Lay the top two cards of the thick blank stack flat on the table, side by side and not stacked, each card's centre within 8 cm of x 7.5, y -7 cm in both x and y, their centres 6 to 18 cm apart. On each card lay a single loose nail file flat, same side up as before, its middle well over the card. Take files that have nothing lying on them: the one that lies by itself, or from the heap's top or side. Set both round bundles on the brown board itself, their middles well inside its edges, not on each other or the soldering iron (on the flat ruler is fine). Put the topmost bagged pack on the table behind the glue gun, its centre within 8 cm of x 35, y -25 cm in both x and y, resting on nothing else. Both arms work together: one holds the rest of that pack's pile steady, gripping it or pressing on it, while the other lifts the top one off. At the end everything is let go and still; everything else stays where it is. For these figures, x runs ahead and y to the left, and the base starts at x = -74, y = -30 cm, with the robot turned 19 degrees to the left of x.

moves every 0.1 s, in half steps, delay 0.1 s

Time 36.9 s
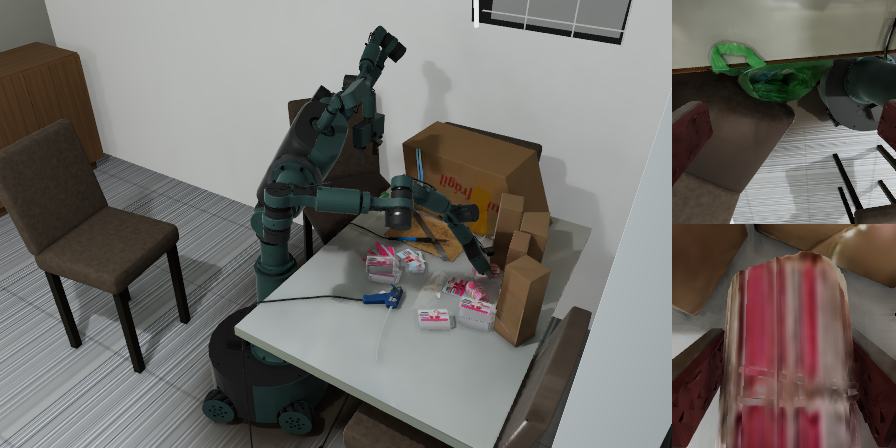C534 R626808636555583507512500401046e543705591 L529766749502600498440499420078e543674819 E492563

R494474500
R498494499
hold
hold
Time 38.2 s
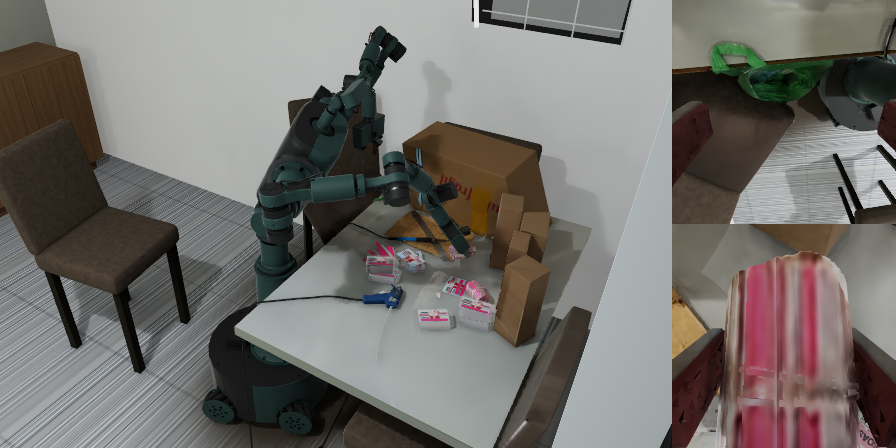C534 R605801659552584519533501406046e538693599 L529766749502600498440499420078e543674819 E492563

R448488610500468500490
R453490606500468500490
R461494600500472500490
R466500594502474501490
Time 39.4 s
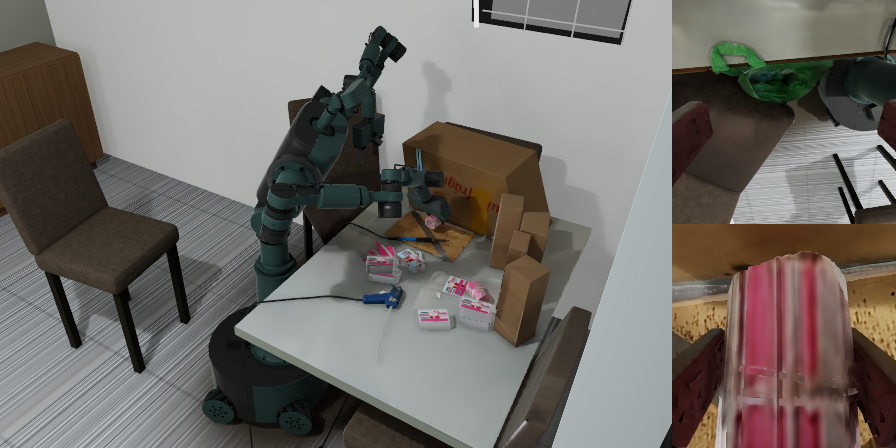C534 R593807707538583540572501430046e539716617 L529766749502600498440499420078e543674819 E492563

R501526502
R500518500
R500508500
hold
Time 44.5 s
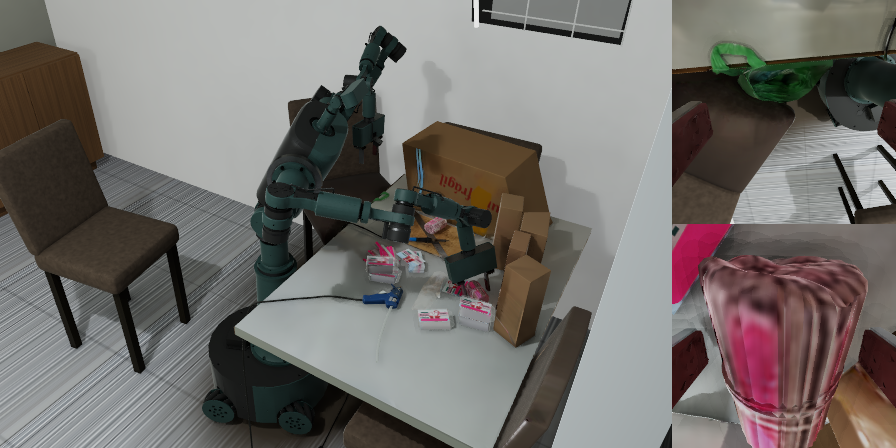C534 R612813612525596486593480529054e545710580 L529766749502600498440499420078e543674819 E492563

R500500500500500500480
R500500500500500500488
R500500500500500500488
R500500500500500500488
R499480502
R497460503499502498490
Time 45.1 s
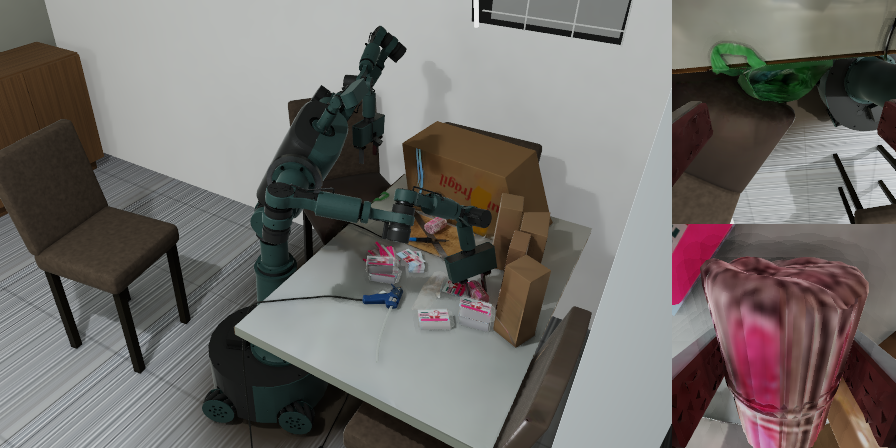C534 R612813612525596485593480529047e544709580 L529766749502600498440499420078e543674819 E492563

R494454502
R494454502
R496474501
R500494500
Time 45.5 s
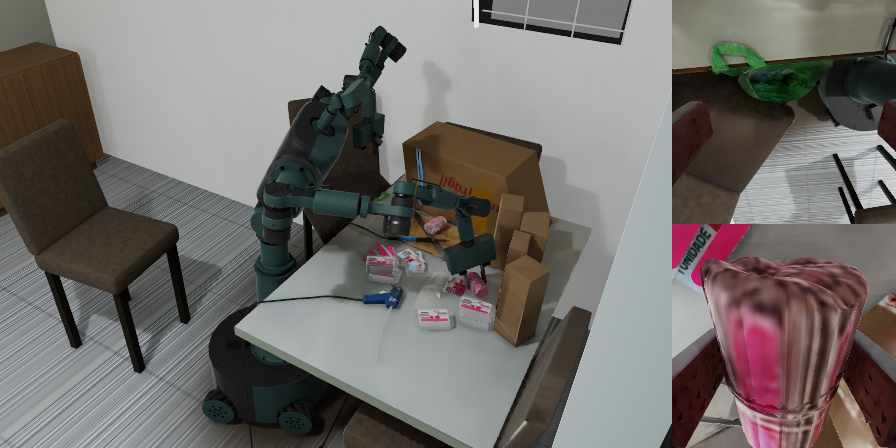C534 R611804613526595485593479529047e543703579 L529766749502600498440499420078e543674819 E492563

hold
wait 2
R481496512
R461494524500496500490
R452490542500490500490
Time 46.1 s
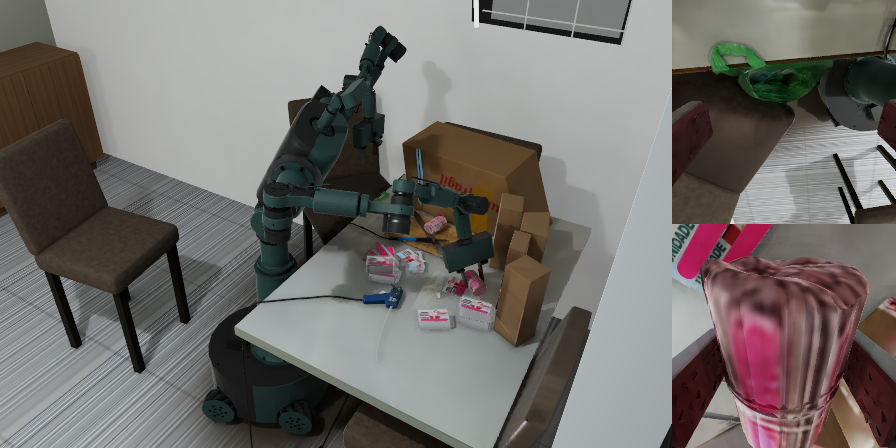C534 R606804616526596486593479530047e542700580 L529766749502600498440499420078e543674819 E492563

R446484556500490500490
R439478575500486500490
R435476589500480500490
R432472600500476500490
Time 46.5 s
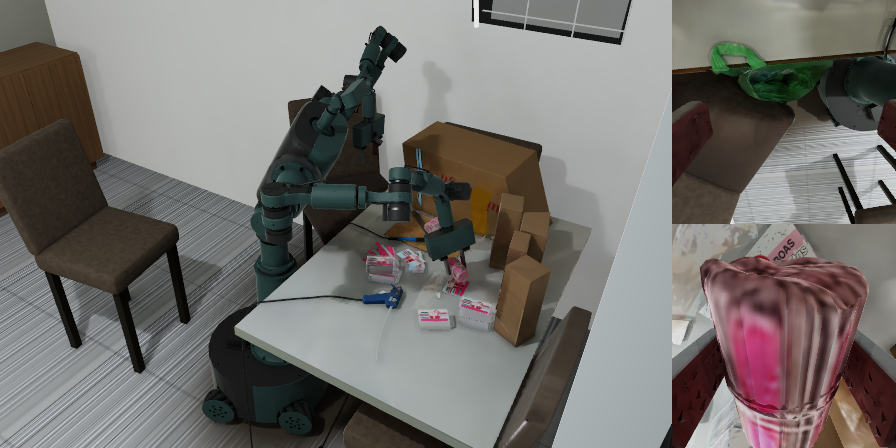C534 R593799631527596489590479539047e540694586 L529766749502600498440499420078e543674819 E492563

R432472606500476500490
R435474610500476500490
R438476613500474500490
R441480614500474500490
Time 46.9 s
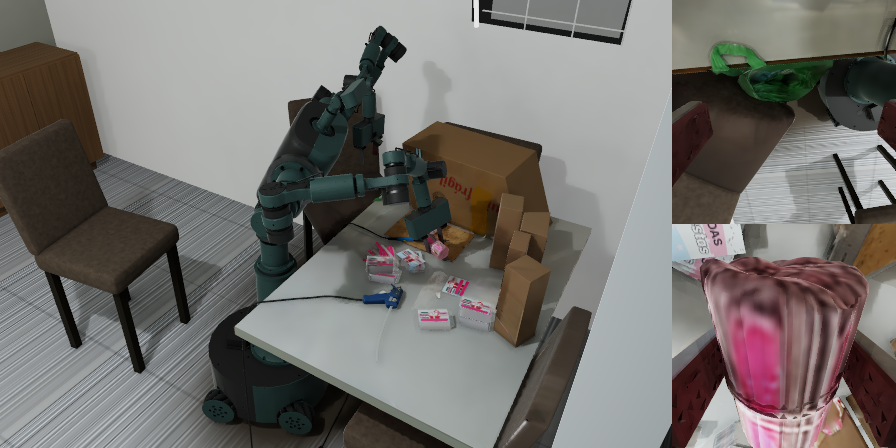C534 R579794654529596494581479555047e537689599 L529766749502600498440499420078e543674819 E492563

R441482616500474500490
R447488614500476500490
R452496611500476500490
R459504605500478500490
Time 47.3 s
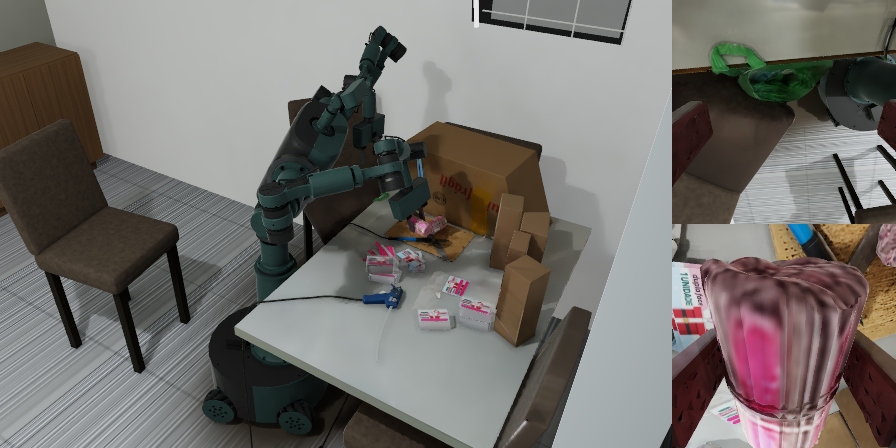C534 R568791679530595499568479570047e533690614 L529766749502600498440499420078e543674819 E492563

R463512597500480500490
R472522586500482500490
R480532577500484500490
R489542562500488500490
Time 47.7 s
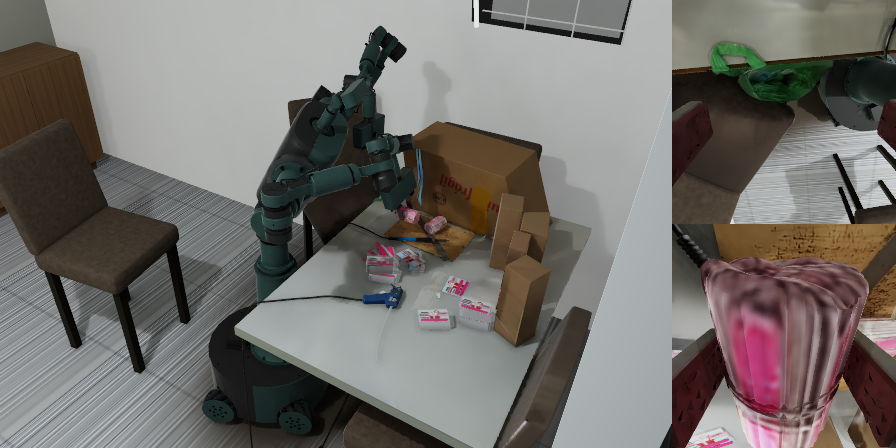C534 R562795698530595504558479578047e530698628 L529766749502600498440499420078e543674819 E492563

R498548549500490500490
R504548534
R506548521
R503542511
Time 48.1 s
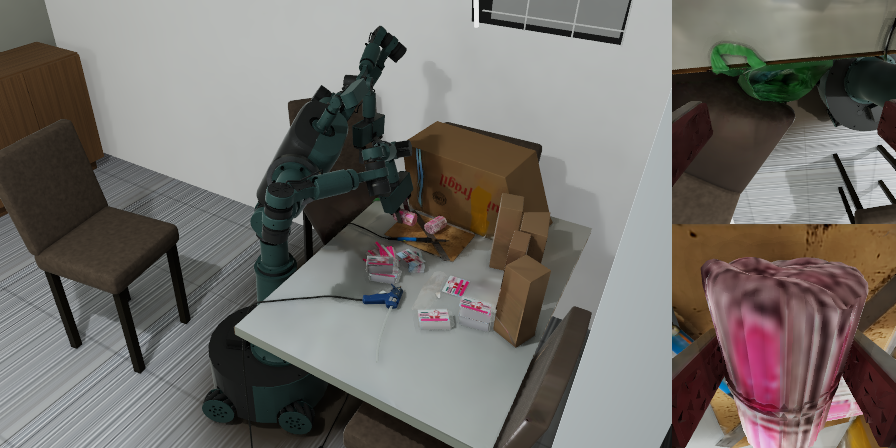C534 R562805706529595505555479581047e527708635 L529766749502600498440499420078e543674819 E492563

R502536506
R501526502
R500520500
R500510500
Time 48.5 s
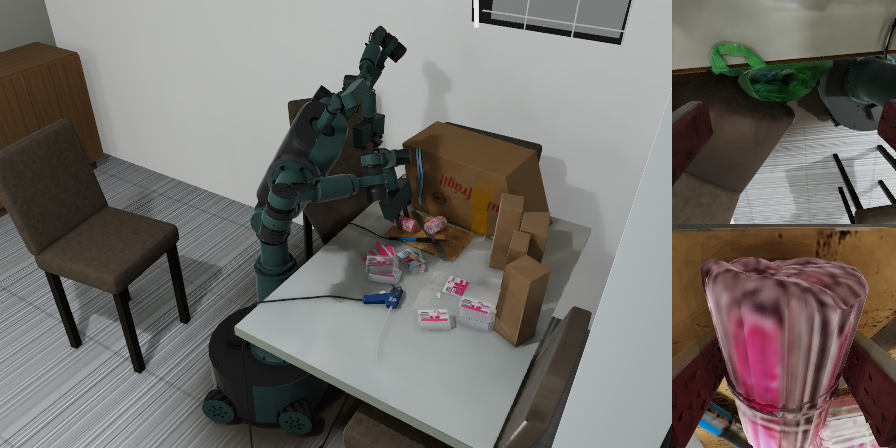C534 R563811706529596505555479581047e527713637 L529766749502600498440499420078e543674819 E492563

hold
hold
hold
R500500500500500500519
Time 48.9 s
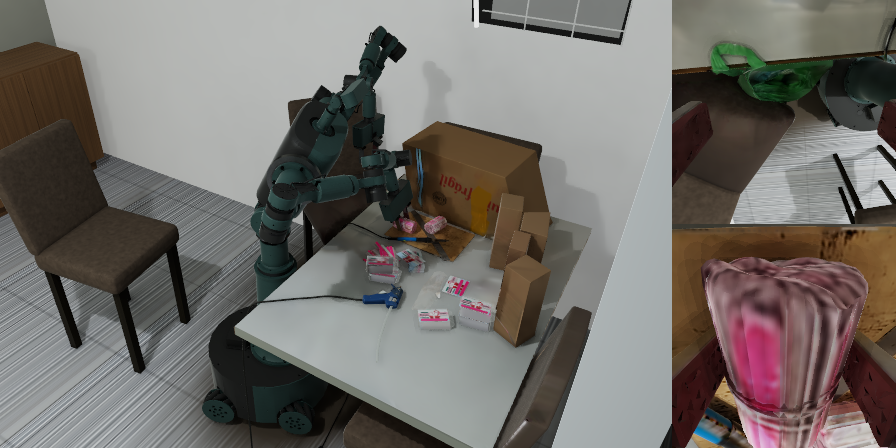C534 R562812706529596505555479581047e527714637 L529766749502600498440499420078e543674819 E492563

R500498500500500500519
R496484499500500500509
R491472498
R489456491
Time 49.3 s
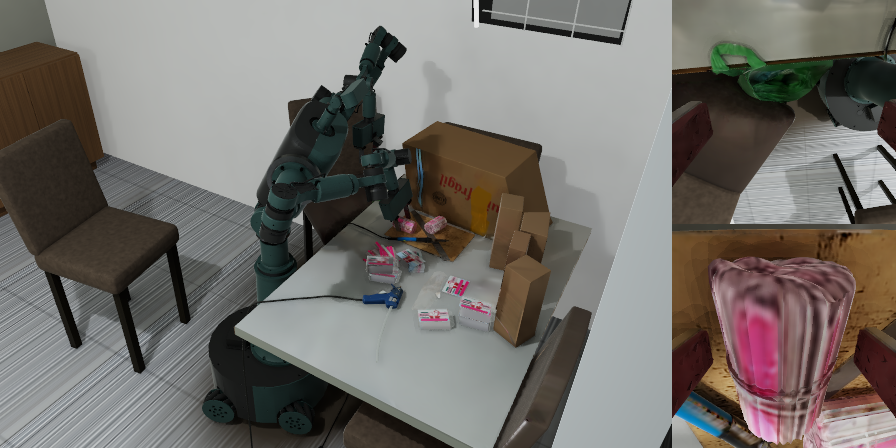C534 R562810706529595505554479581065e527712636 L529766749502600498440499420078e543674819 E492563

R487444483501502502500
R496456445501510510500
R506472410501518516500
R516482395499522517500
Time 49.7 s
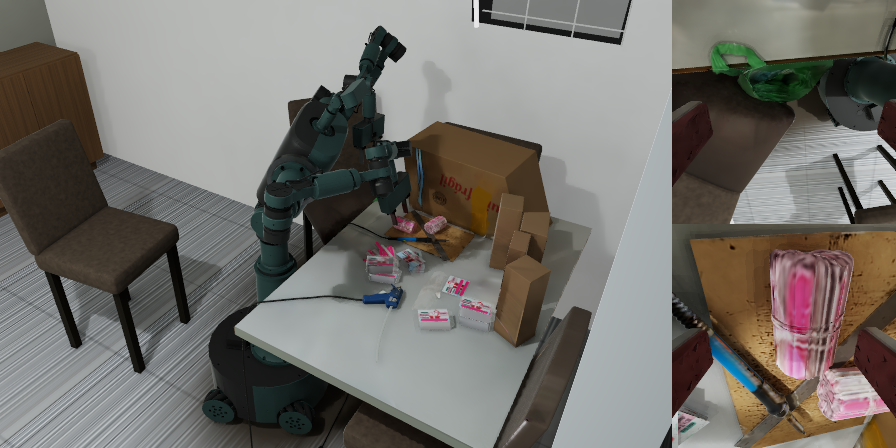C534 R560800695523597503561483577065e532703626 L529766749502600498440499420078e543674819 E492563

R516490393499522519500
R512496400499520519500
R514498408501520516500
R511504419500516515500e514486435
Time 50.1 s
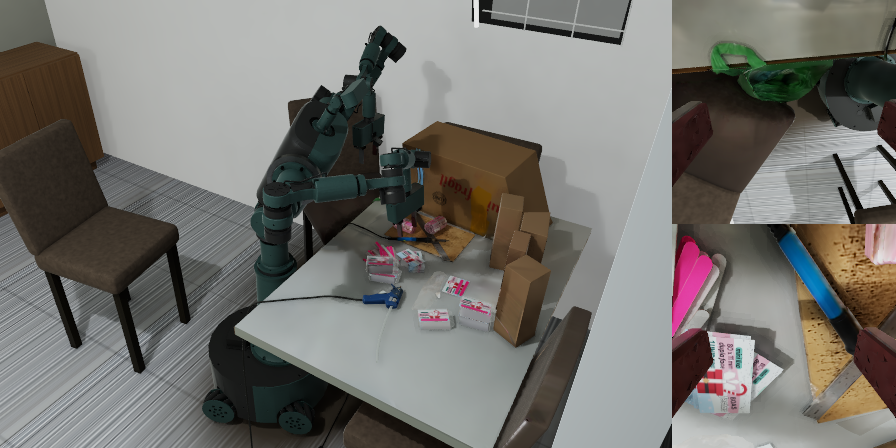C534 R562799676511599501573492568065e538699610 L529766749502600498440499420078e543674819 E492563

R511508426500514513500e510488445
R510512436501514510500
R509518445501512510500
R505526469500506506500
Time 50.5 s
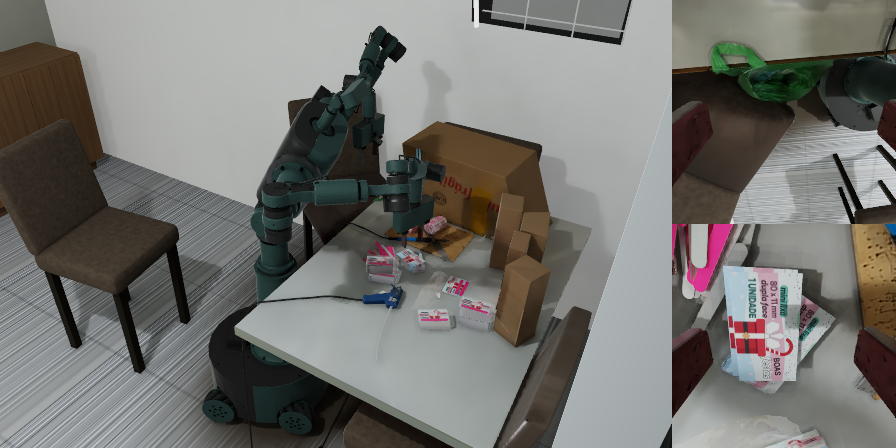C534 R565801662502600501580498560065e541698599 L529766749502600498440499420078e543674819 E492563

R502534487
R499530496
R500522500
R500512500
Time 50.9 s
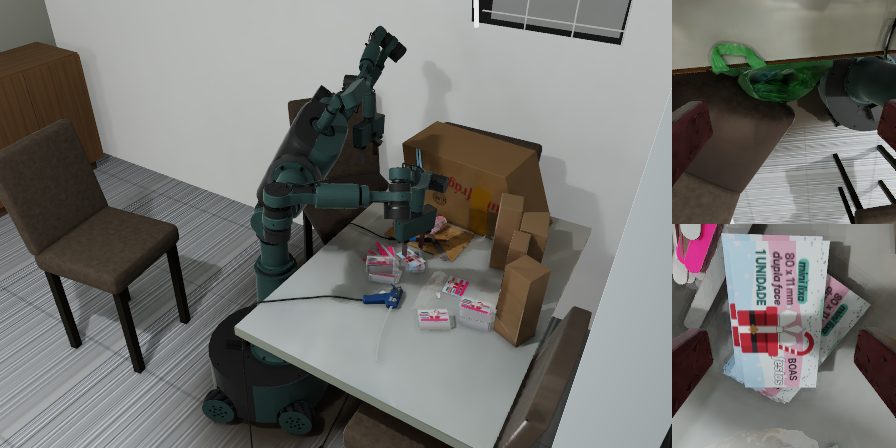C534 R565807658500600501581500558065e542702596 L529766749502600498440499420078e543674819 E492563

hold
hold
hold
R499508498501502502500
R496518495
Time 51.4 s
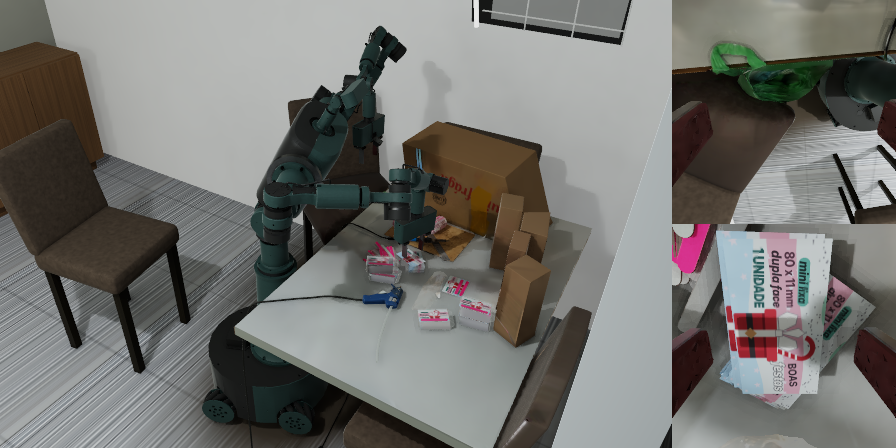C534 R565809658499600501581500558065e543704596 L529766749502600498440499420078e543674819 E492563

R497520497
R499516498
R500512500
R500510500
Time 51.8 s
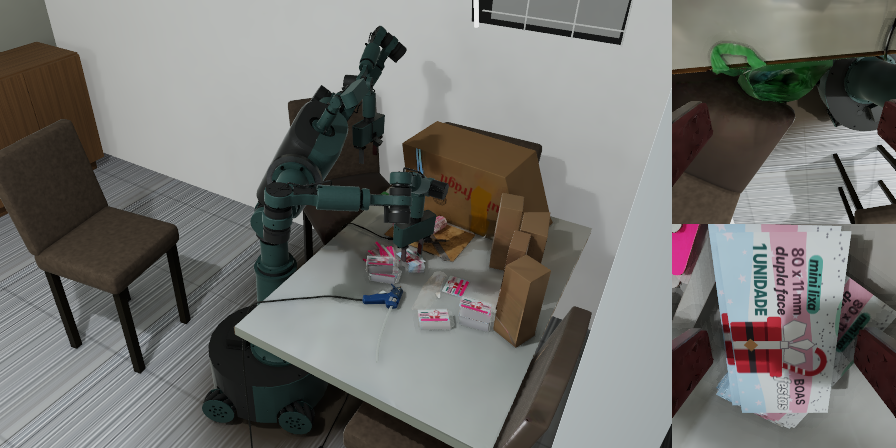C534 R564812658499600501582500558065e543706596 L529766749502600498440499420078e543674819 E492563

R500504500
hold
hold
hold
R500500500500500500482
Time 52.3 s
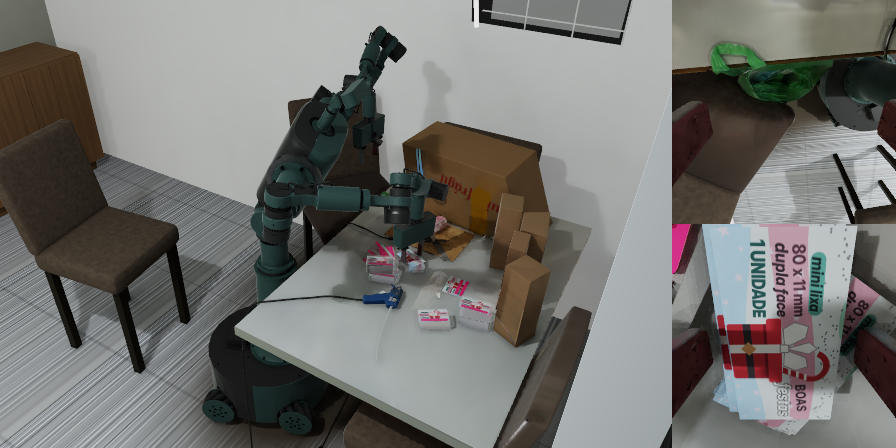C534 R564813658499600501582500558065e543706596 L529766749502600498440499420078e543674819 E492563

R500500500500500500482
R500500500500500500493
hold
hold
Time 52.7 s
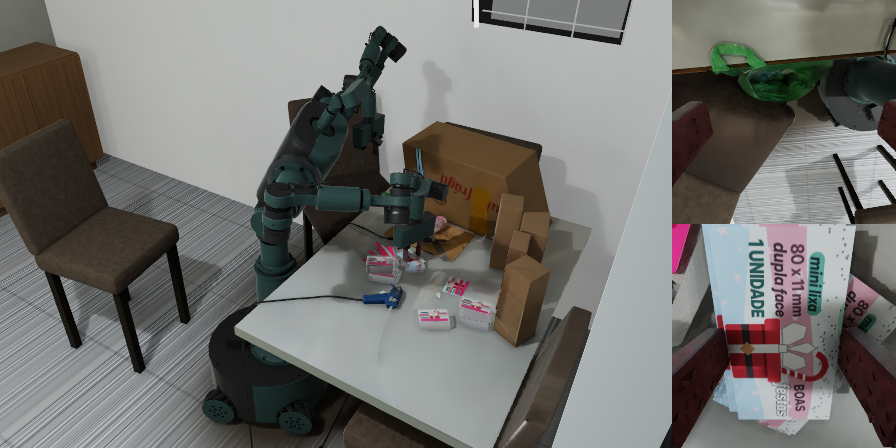C534 R564813658499600501582500558049e543706596 L529766749502600498440499420078e543674819 E492563

hold
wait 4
R500500500500500500507
R500500500500500500507
hold
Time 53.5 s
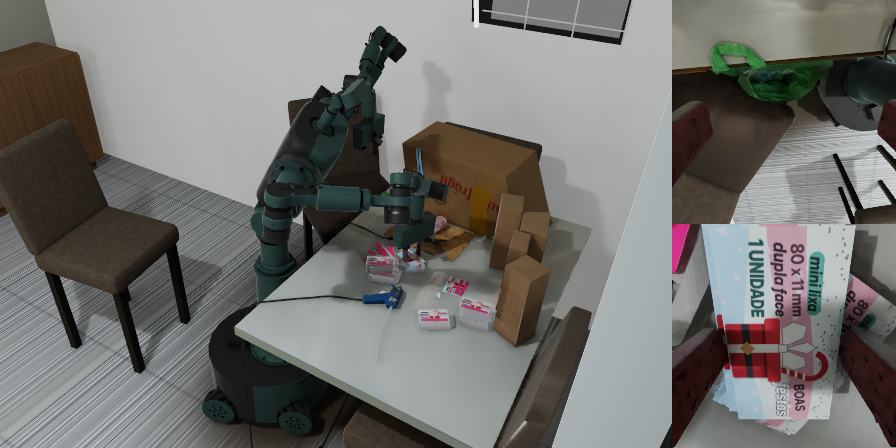C534 R564813658499600501582500558055e543706596 L529766749502600498440499420078e543674819 E492563

hold
hold
hold
hold
R500502500
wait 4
R500500500500500500491
R500500500500500500491
hold
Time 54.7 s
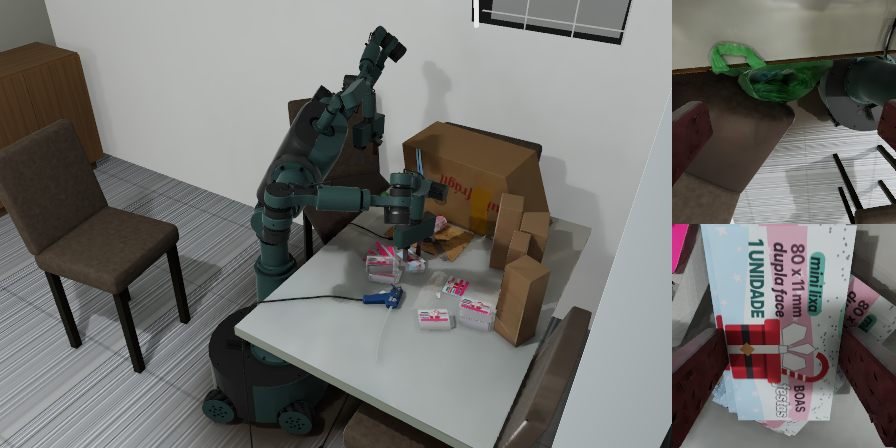C534 R564813658499600501582500558049e543706596 L529766749502600498440499420078e543674819 E492563

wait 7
R500486500
R500472500
R499466498
R500464500
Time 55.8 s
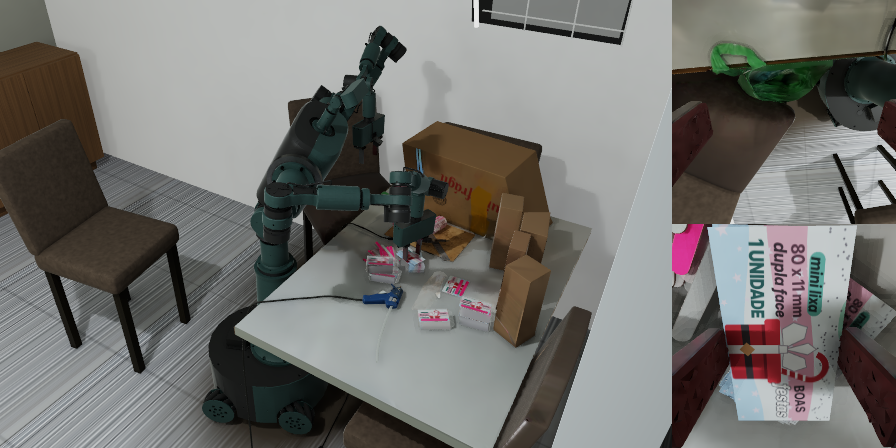C534 R564809658499600500582501558049e543704596 L529766749502600498440499420078e543674819 E492563

R500480500
R500494500
hold
hold
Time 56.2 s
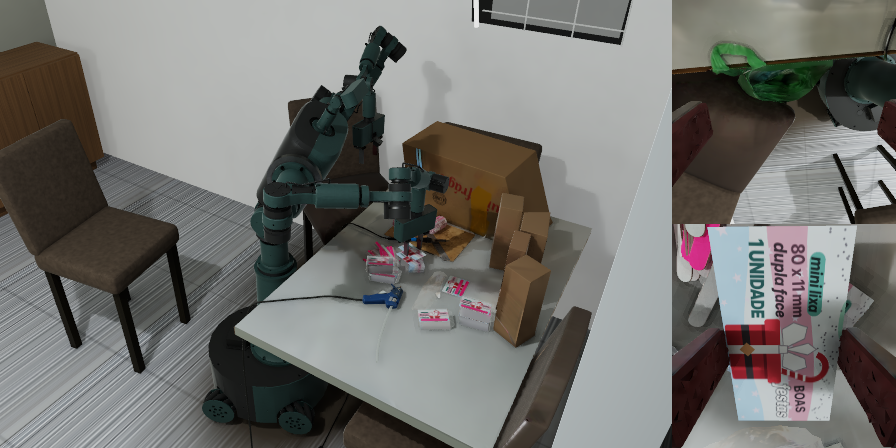C534 R565806658499600500582500558049e542700595 L529766749502600498440499420078e543674819 E492563

hold
R490482501
R478466504
R466454504500494500500
R456448501500488500500
R441444493500484500500
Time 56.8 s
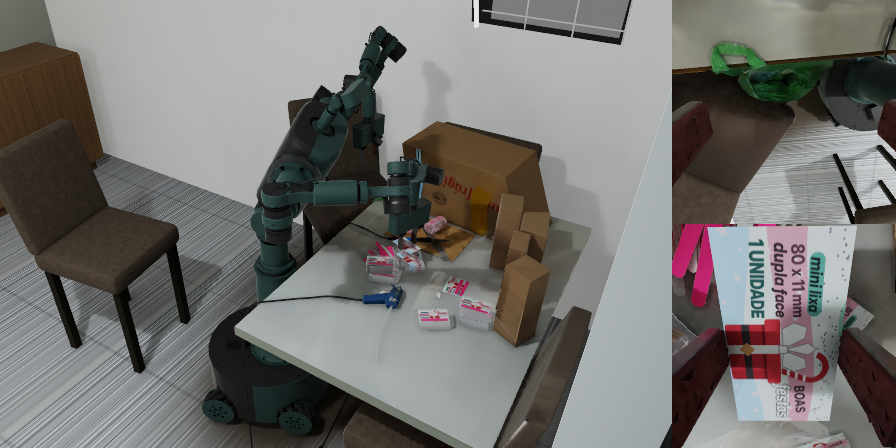C534 R557797658499600500579501562049e540693594 L529766749502600498440499420078e543674819 E492563

R427444487500480500500e472428483
R413450474499474498500e466424479
R402456465499468498500
R402472460500464500500
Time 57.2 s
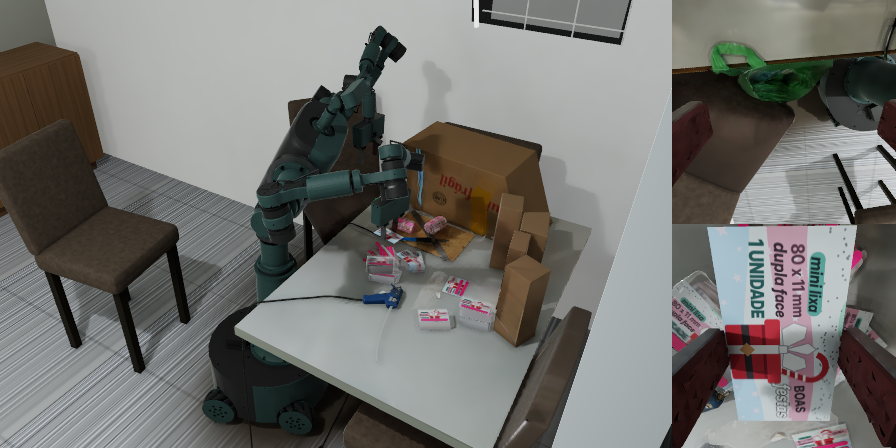C534 R538786653499600500565501576049e534680589 L529766749502600498440499420078e543674819 E492563

R401486457500464500500
R409502454500466500500e474460483
R415518453500468500500e479470492
R430534454500472500500
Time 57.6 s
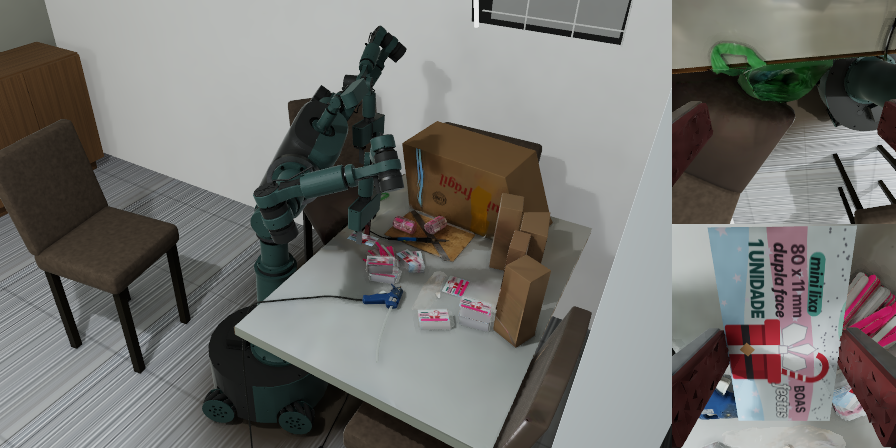C534 R519785645499600500545500589049e530673585 L529766749502600498440499420078e543674819 E492563

R439544458500474500500
R456552463500482500500
R467558468500486500500
R477558473500488500500
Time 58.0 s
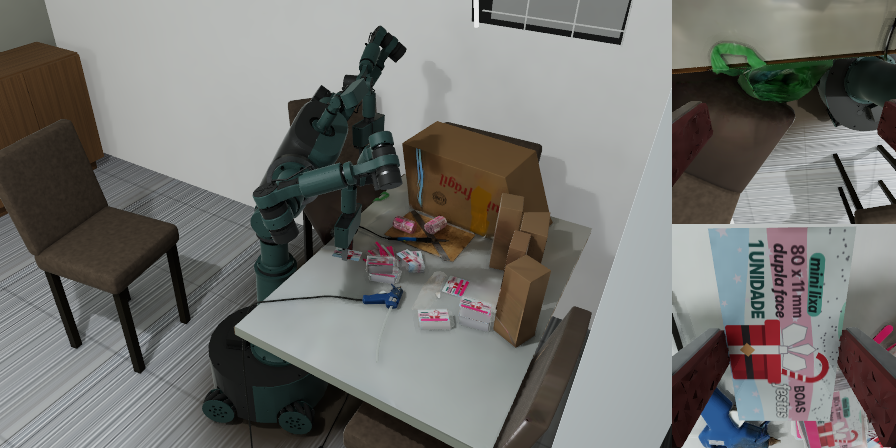C534 R508797636500600501529500596049e530673588 L529766749502600498440499420078e543674819 E492563

R485556477500490500500
R492552481
R496548487
R497540490
